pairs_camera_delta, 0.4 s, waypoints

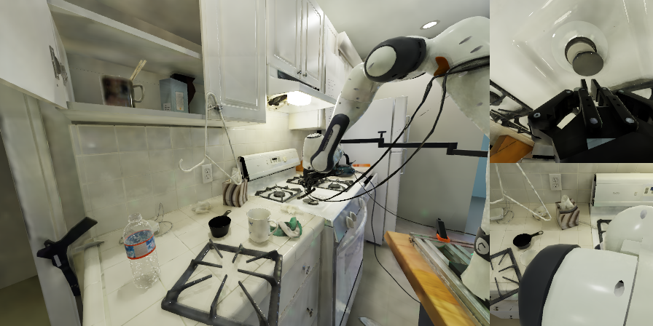R 377 159 946, 12 85 51, -96 24 -17, 10. Camera 376, -3 -99 -15

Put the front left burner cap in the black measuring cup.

position x=+1 y=+8 z=+2 rotation rx=-3.3 ry=-6.5 rz=-0.9 grip=+43
